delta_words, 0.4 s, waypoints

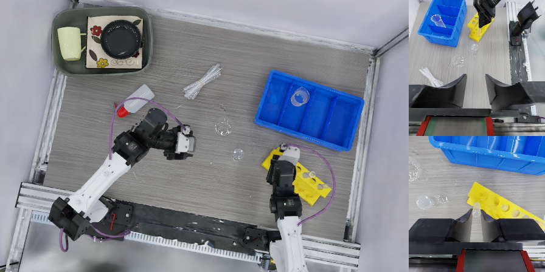R 259 1423 66, 12 78 62, 98 0 -19, 20. L -31 1303 126, 87 49 -11, -11 -2 -99, 48. Camera 1526, 1 99 12, 100 -1 0

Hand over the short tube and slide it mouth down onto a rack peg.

R left 2 down 7 tipaway 0 close 20 L right 0 tipaway 0 open 1
